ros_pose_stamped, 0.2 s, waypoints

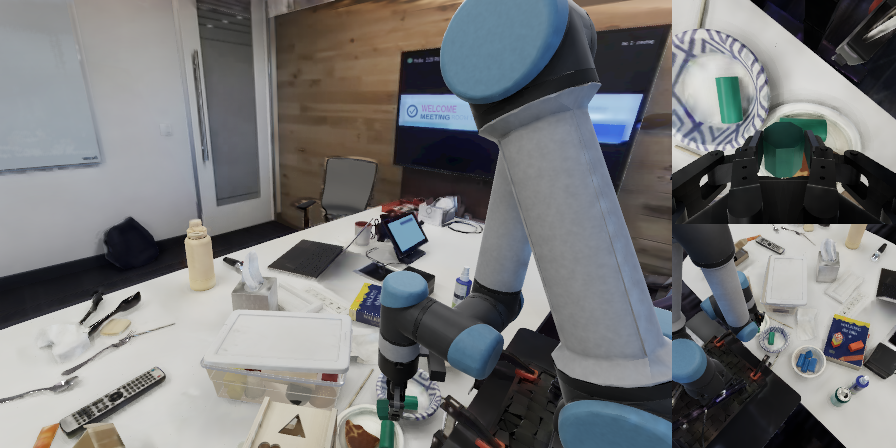R 322 78 96, 2 -11 -99, -53 84 -10, 36. Camera 91 546 662, 62 -71 -34, -75 -66 3
pose: {position: {x: 0.3216, y: 0.0779, z: 0.0964}, orientation: {x: 0.277, y: -0.959, z: 0.056, w: 0.004}}
gripper: {position: 0.0360}

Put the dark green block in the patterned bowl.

pose: {position: {x: 0.3510, y: -0.0106, z: 0.0945}, orientation: {x: 0.404, y: -0.910, z: -0.056, w: -0.075}}
gripper: {position: 0.0000}
